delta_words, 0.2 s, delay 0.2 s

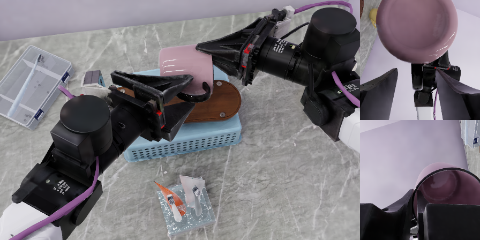R 44 436 313, -86 15 49, 2 96 -26, 6. L 6 456 239, 57 26 78, -7 -93 36, 56. Camera 743, 0 92 39, 100 0 0

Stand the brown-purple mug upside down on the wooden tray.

R right 0 tipaway 0 close 6 L right 0 tipaway 0 close 56
